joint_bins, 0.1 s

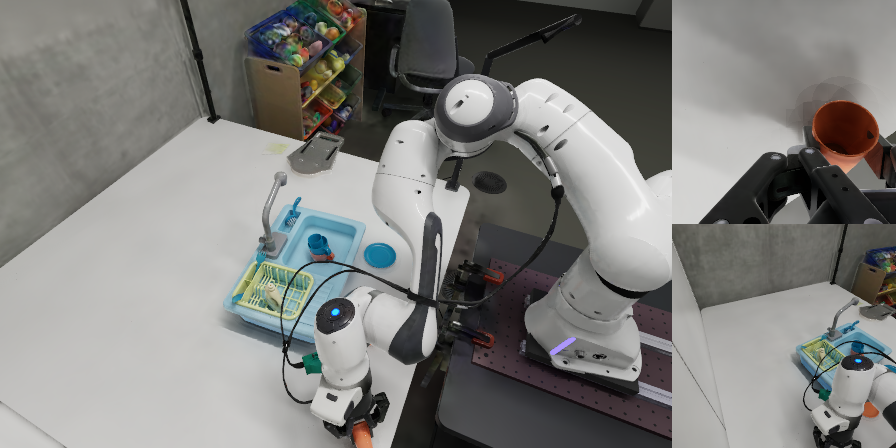R joints -25 70 50 -125 -70 145 -55, 328 337 36, -26 21 -94, -75 -66 6, 38. Camera 295 543 907, 27 -62 -74, -92 -40 0

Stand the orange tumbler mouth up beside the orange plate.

138 117 126 126 124 117 145 0
